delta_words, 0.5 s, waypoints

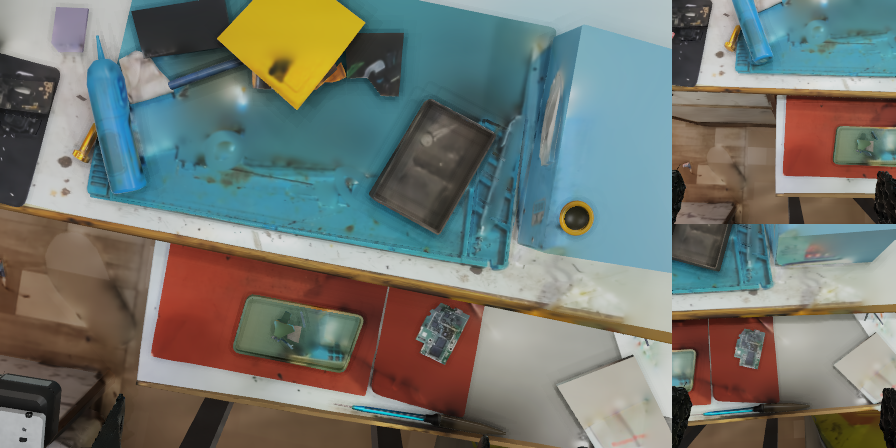R 154 573 -283, 14 89 44, 97 -2 -25, 93. L -228 544 -220, 8 87 48, 98 1 -17, 94. Camera 852, -2 99 -14, 100 2 0

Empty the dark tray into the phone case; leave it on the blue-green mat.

R right 2 up 28 near 14 tipaway 2 ccw 3 tipleft 1 open 1 L right 0
